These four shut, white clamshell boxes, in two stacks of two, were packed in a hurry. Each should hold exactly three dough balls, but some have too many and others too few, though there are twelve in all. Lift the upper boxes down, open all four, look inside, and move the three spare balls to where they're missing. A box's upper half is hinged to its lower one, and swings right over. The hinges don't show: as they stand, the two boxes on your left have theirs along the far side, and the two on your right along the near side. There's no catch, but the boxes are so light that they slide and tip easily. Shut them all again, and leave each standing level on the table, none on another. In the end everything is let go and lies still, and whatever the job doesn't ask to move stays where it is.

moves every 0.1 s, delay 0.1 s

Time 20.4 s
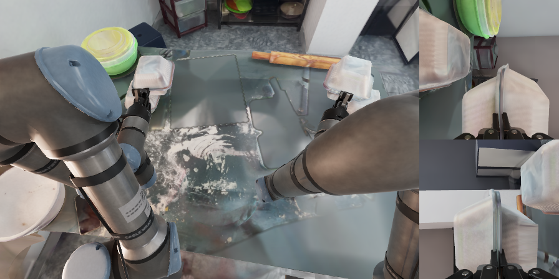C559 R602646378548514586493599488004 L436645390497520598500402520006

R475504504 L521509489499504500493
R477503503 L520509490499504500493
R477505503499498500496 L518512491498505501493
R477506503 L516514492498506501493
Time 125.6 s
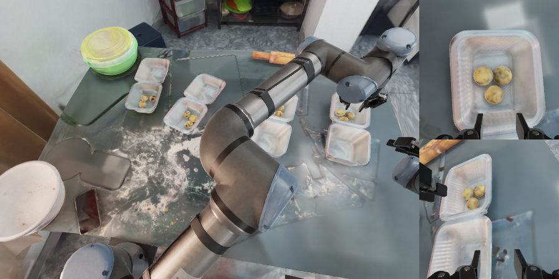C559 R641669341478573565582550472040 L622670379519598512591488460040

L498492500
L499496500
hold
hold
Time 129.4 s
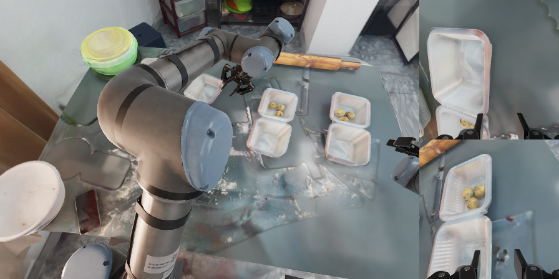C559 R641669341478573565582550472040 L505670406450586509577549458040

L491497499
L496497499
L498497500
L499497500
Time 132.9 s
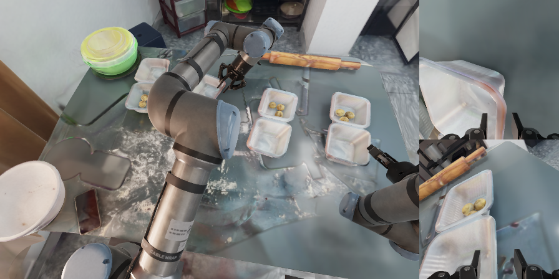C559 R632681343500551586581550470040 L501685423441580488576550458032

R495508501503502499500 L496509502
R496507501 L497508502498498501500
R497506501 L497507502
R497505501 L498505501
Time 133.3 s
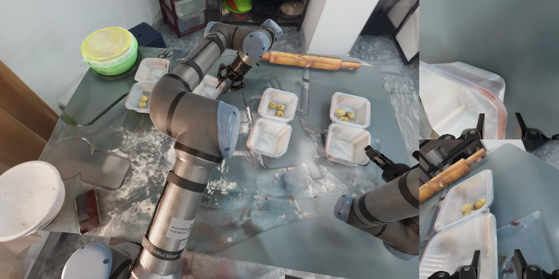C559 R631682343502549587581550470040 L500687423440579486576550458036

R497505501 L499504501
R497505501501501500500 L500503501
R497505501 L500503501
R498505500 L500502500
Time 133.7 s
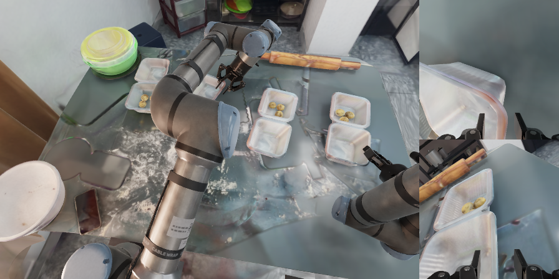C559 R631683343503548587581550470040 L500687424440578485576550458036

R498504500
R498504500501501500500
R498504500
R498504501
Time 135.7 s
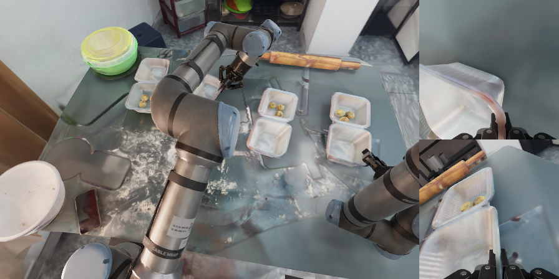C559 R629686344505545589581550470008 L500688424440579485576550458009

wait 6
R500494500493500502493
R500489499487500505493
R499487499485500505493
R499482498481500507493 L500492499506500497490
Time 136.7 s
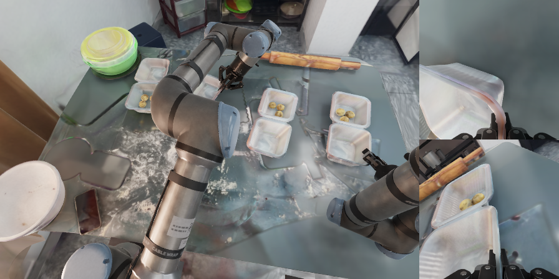C559 R629685344504550587580550467008 L500688424440579485576550458009

R499478498477500508493 L500484500513500493490
R500476499474500509493 L500476499520500489490
R500473499472500510493 L500469499525500487490
R501472500471500510493 L499466498527500486490
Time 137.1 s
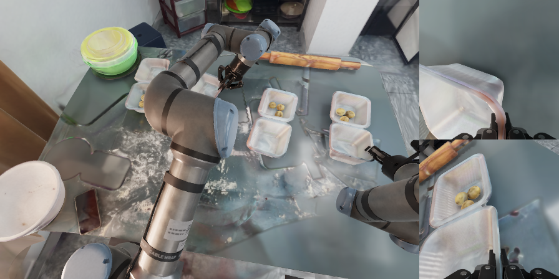C559 R629681344500565576577549458008 L500686424444582492578550463009

R501472500470500510493 L498466496528500485490
R501472501470499510493 L497466494528500485490
R501472501470499510493 L497466493528500485490
R502473502470499511493 L496467491529500485490
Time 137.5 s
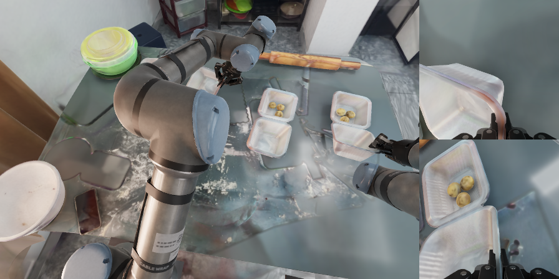C559 R630676344493582557573543447008 L499679423454588511584547474009

R502473503470500511493 L495467490529500485490
R503474504470500511493 L494468488529500485490
R503475505470500511493 L493469486529501485490
R504476505470500510493 L492470485528501485490
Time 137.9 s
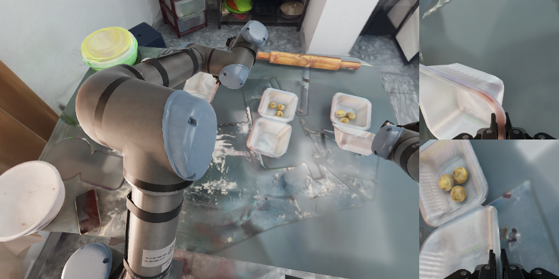C559 R630670345485592535569536437008 L498672421466588532590541484009

R504479506469500510493 L492471483528501485490
R504482506471500510493 L491473483527500485490
R504484506472500509493 L491475483526500486490
R503487506477500508493 L493479485522500488490
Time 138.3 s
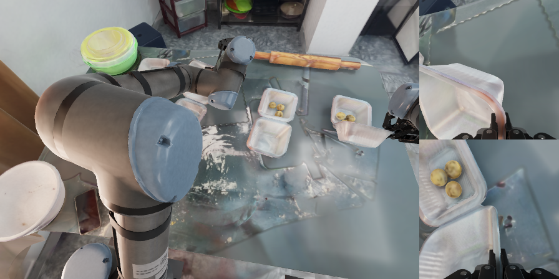C559 R631665347476596511566525429008 L496666418477582552595532492009

R504489506478500508493 L492481485521500488490
R504490506478500508493 L492483484521500489490
R504492506480500507493 L493485485519500490490
R504493506479500507493 L492486484520500490490
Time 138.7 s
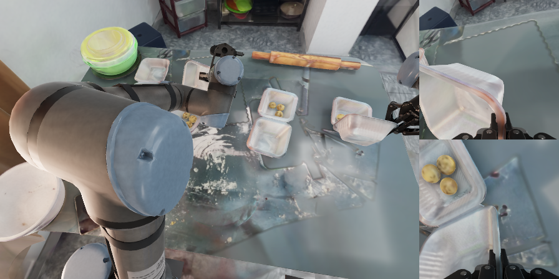C559 R632662348469595492565515425008 L494662414485573566597523497009

R504494506479500507493 L492486483520500489490
R504495505481500507493 L492488485518500490490
R504496506480500507493 L492488484519500489490
R504496506479500507493 L491489483520500489490
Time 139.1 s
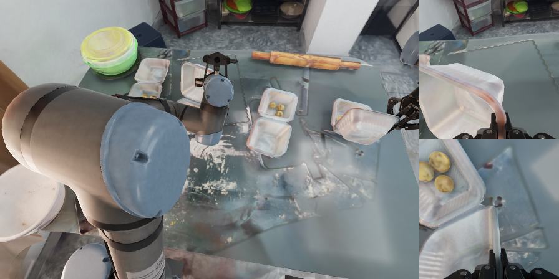C559 R633661349463590476564506424008 L492659410491563577599515500009

R504497505480500507493 L492491484518500490490
R504498505479500507493 L491493483519500490490
R504499505479500507493 L491494481520500490490
R503500504481500507493 L492495483518500490490
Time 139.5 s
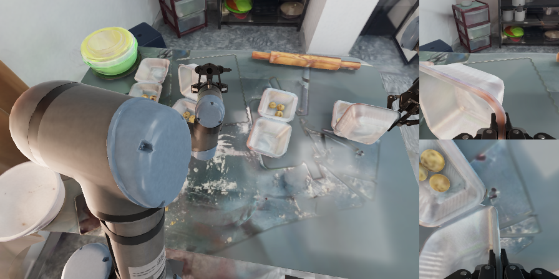C559 R634660350458582461564497423008 L490657406496551586600506502009

R503501504480500507493 L491496482519500490490
R504502504479500508493 L491497481520500489490
R503503503480500507493 L491497483518500490490
R504504503479500507493 L491498482519500490490
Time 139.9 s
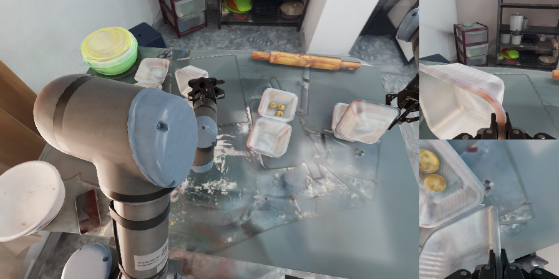C559 R635660351453571448565488425008 L488656402500537593600497502009

R504504503479500507493 L490499481520500490490
R503504503480500507493 L491500483518500490490
R502503502486500505493 L493500487514500493490
R502503501491500503493 L496499491509500495490
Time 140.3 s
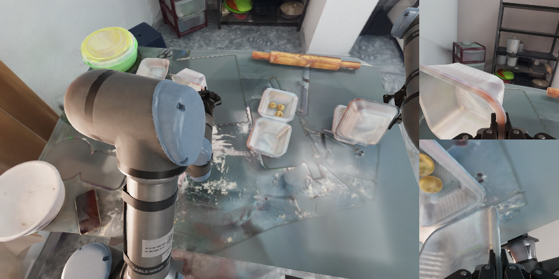C559 R636661352449558437566480427008 L485656398502522598599488501009

R499504506495503501514 L494502493503498496514
R497505511498506499513 L491504493499496496510
R499506515499513497515 L490506490494490494513
R501508517500519495515 L489507487490485491513
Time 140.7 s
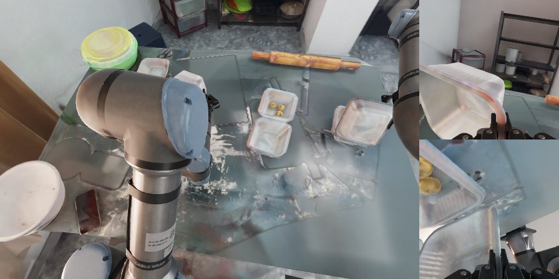C559 R635661353446554435565476427013 L484657396501518598599484502013

R504509517500524493508 L491506485487480489506
R506510517501527492500 L492505483485478488505
R508509516501529492505 L492505481484476487505
R508507516501530491505 L493505480484476487500
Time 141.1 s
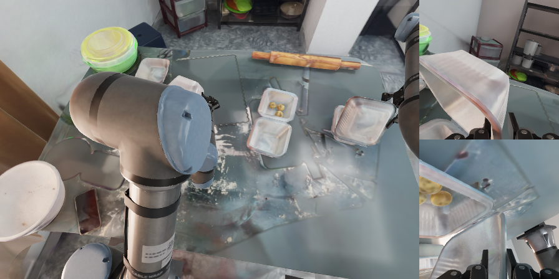C559 R636664357438556445549473417024 L481659393489528595596477518023

R509508516501530491505 L493505479484475487505
R509509516501530491505 L493506479484475487505
R509509515501529492506 L493507479485476487506
R509509515501528492506 L493508479486477488505
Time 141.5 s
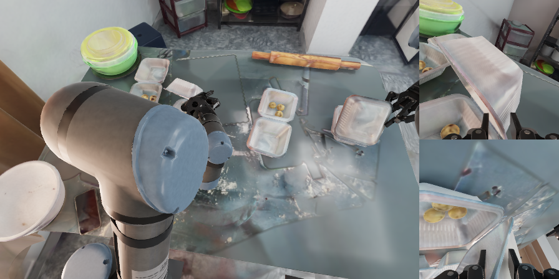C559 R638666361431562461525470408029 L479662388474544586587471541028

R507507512501523494500 L494507482489481490500
R507507511501521494506 L494508482490482491506
R507507510501520494500 L494509482490483491500
R507508510501519494500 L494510482490484491500
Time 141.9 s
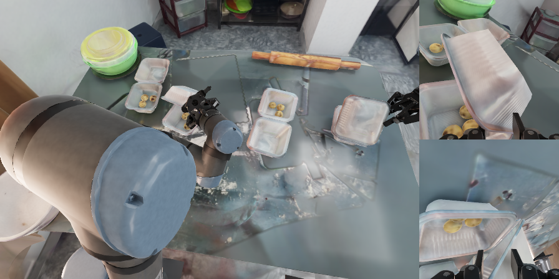C559 R639669364428566476504470405033 L477665383464556575575469558032

R507508510501520494507 L494511482490484491507
R507509510501520494500 L494512482489484491500
R508509510501520494500 L495513482489484491500
R506506507501515495500 L496509486492487493500
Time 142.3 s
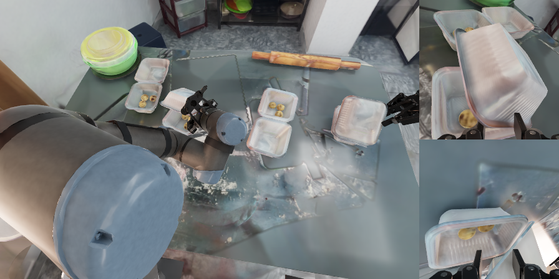C559 R641671366429569488487470405038 L476668378459565564564470571037

R510502502501510494500 L502505488493491493500
R514498498500505492500 L509500489494495492500
R518495494500501491500 L515498489494498491500
R521493492499499489500 L519496489494499491500
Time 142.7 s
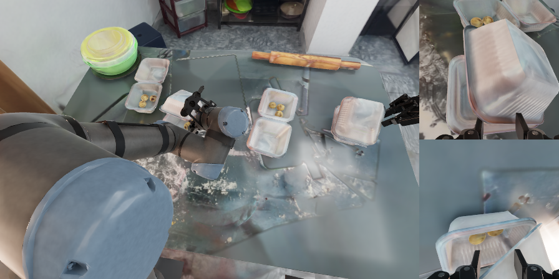C559 R643672367432573495476471407041 L475670375458571556556472578039

R522492491499498489500 L521495489494500490500
R509477492502500484500 L523481497488500490500
R495463493506501480500 L524468504482499489500
R481449494510502477500 L522454513476498490500
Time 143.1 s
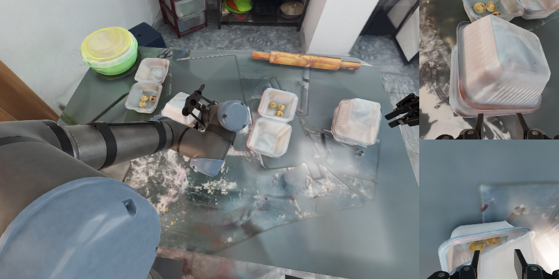C559 R647670364439579494474473407041 L480669372464578551554473580039

R471440494512503475500 L519443519473497490500
R465435494514503474500 L517436522471496491500
R462433494515504473500 L515433524470496491500
R471448496512503479500 L511446518477497493500
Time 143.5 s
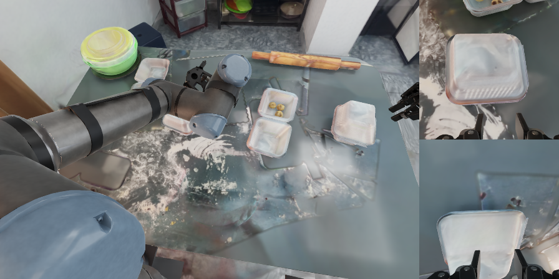C559 R641657363456590502469487406041 L485658377469590531551488585039

R480464497508502486500 L507462512484498495500
R489479499505501492500 L504477506491499497500
R495489500503501496500 L502487503495499498500
R498494500 L501493501
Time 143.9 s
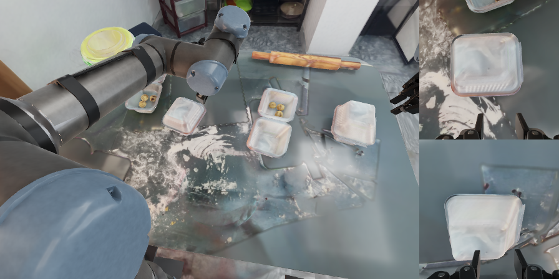C559 R635647362470595509466498406041 L487648380473595516549499587039

R499497500 L501496501
hold
hold
hold
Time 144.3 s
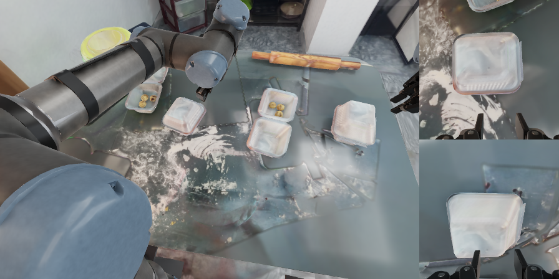C559 R635646362471595511465500406041 L487646380474595514548501588039

L500502500
L500502500
L499502499
L500502499
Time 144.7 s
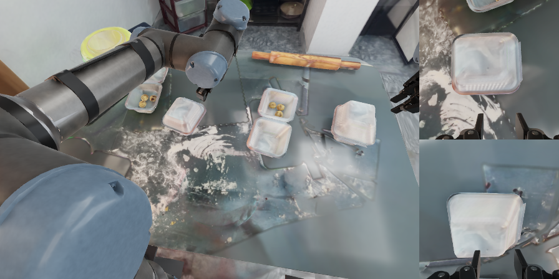C559 R635646362471595511465500406041 L488646381474595514548500588039

hold
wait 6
L499499502500501501500
L497499508499503502500
L494500518498507503500
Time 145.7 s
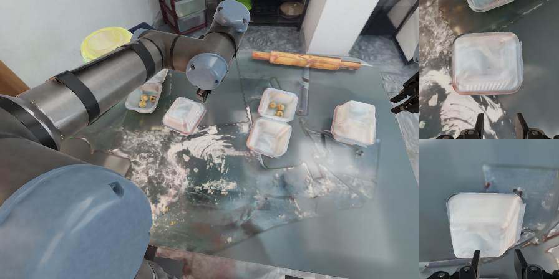C559 R635646362471595511465500406041 L487647380473595514548500588039

L490502530496511505500
L485504542493516507500
L480506553491520508500
L474509562488524509500
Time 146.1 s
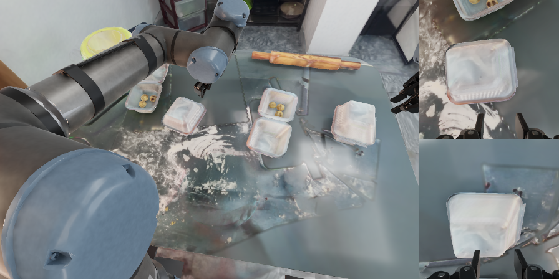C559 R635646362471595511465500406041 L486647387471595514555505583039

L469512569486527510500
L463515574484529511500
L458518578482531512500
L454522579481533512500
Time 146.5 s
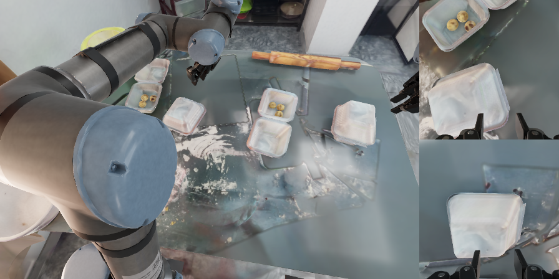C559 R635646362471595511465500406041 L479649403466593511571518568039

L450525579479533511500
L447528576478533511500
L445531572478533510500
L444532567478532509500
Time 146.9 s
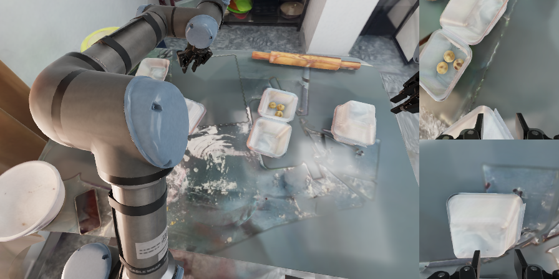C559 R635646362471595511465500406041 L468654422459591506584535542039

L444533561478530508500
L447532554479527507500
L451530546481524506500
L457528538483520505500
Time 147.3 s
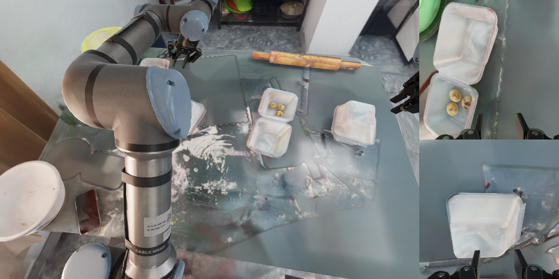C559 R635646362471595511465500406041 L455661437453588501588546513039

L464523529486517503500
L473518521490512502500
L482512513493508501500
L490508508496504501500
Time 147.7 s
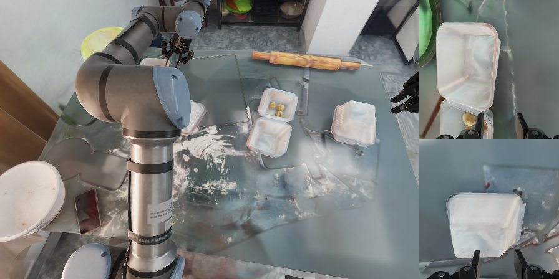C559 R635646362471595511465500406041 L447666445450587498587549494039

L494505504498502501500
L497504502
L498503501
L499503500
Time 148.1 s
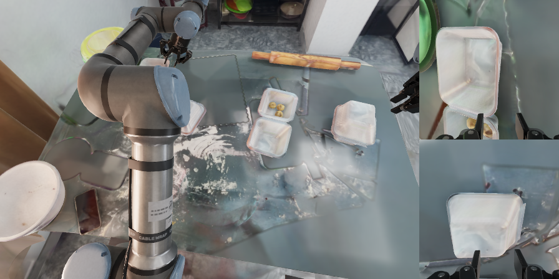C559 R635646362471595511465500406041 L445667446450586497586550491039

L499502500
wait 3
R499501501500499500500
R494503503502496499500
R487507506505492497500
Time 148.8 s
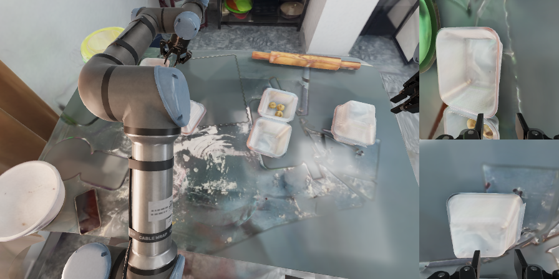C559 R635646362471595511465500406041 L445668446449586497586550491039

R479512510508487495500
R469516513512482492500
R460519515516477490500
R451522515519472488500
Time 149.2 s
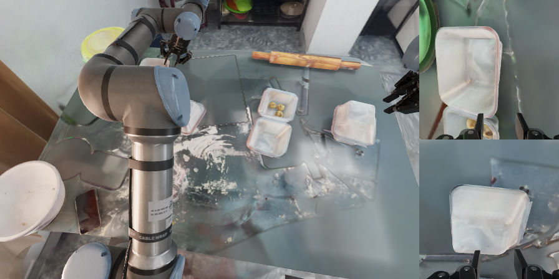C559 R630649364473595514475507403041 L445668446449586497586550490039

R443523513522468487500
R436523510524465485500
R430523505525463484500
R426521500527461483500
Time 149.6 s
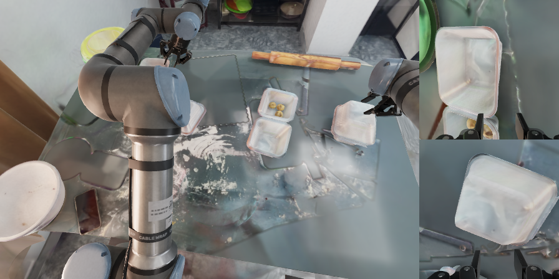C559 R617654368479595524501525403041 L445668446449586497586550490039

R424518493528461482500
R424515486528460482500
R426512479528461482500
R429508473528463482500
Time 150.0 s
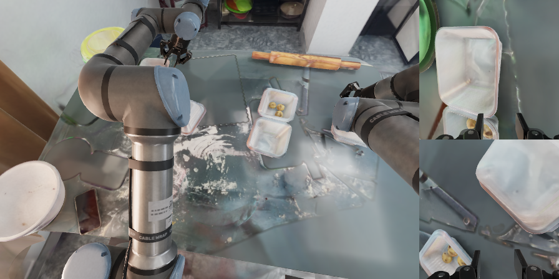C559 R599659368483590539537543417041 L445668446449586497586550490039

R434505468527465483500
R440502465526468484500
R447499463524471485500
R455498463522474486500
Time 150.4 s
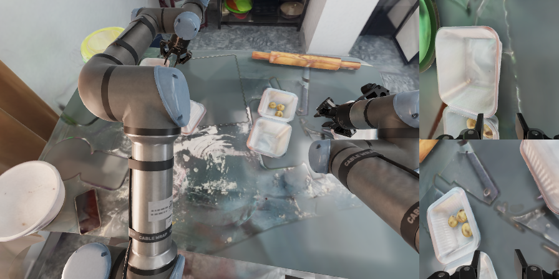C559 R583661361482583553565551443041 L445668446449586497586550490039

R463496466519478488500
R471496471516483491500
R480497478512488493500
R487498486507492496500
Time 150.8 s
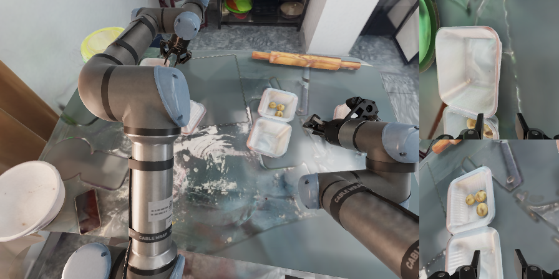C559 R573660353479575562579551466041 L445668446449586497586550490039

R493499492504496498500
R497499496502498499500
R499500498
hold
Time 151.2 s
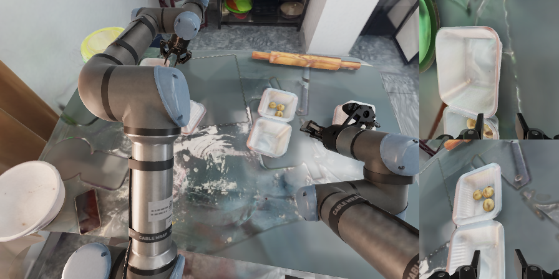C559 R571659350478573565582550472041 L445668446449586497586550490039

hold
hold
hold
hold
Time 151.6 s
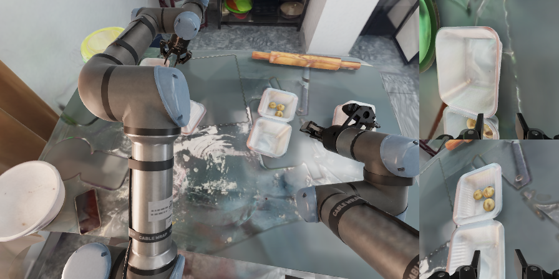C559 R571659350478573565582550472041 L445668446449586497586550491039

R499504501501501499500 L498504505
R498507501503502499500 L497508510501501500500
R496511501504503498500 L495512514
R495513501505504498500 L494516516502501500500
R495515501506504498500 L493517518
R495515501506504498500 L493517518502501500500
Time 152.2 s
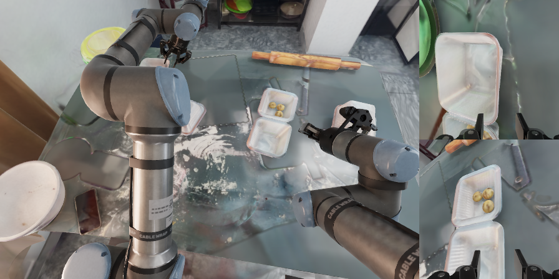C559 R570661351480571568582550472041 L444670449449586498586550491039

R495515501506504498500 L493517519502502499500
R496514501505504499500 L494516517502502499500
R496515501506505498500 L493517517
R495516501506505498500 L493518517502501500500
